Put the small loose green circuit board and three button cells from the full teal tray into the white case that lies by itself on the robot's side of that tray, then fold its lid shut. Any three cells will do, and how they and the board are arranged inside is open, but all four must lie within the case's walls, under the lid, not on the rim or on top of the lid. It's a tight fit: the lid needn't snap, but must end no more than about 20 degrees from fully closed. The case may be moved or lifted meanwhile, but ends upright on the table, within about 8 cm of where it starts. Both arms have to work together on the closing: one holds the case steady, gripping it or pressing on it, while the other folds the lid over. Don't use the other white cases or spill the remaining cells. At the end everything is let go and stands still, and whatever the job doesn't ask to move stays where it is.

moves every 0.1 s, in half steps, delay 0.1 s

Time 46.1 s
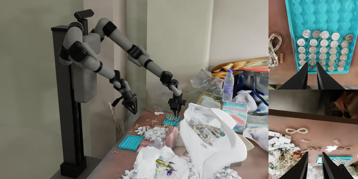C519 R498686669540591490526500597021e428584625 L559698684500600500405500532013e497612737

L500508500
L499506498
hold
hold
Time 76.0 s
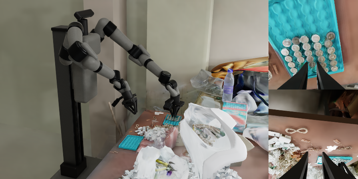C519 R498686669540591490526500597021e428584625 L556699684500600501417499556013e498612745

hold
L501502502500498500495
L501502502500498500495
L501502502500500500495
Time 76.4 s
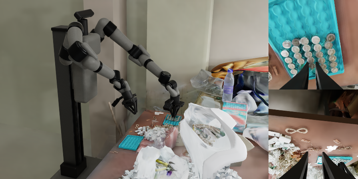C519 R498686669540591490526500597021e428584625 L555699684500600501417499556010e498612744

L500502500500500500495
L501502502500500500495
L501500502500500500495
L500500500500500500506
hold
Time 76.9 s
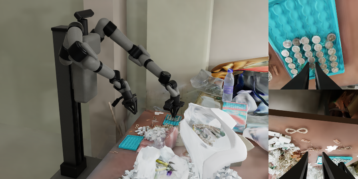C519 R498686669540591490526500597021e428584625 L556699684500600501417500556009e498612744

hold
hold
L501488502
L500476500
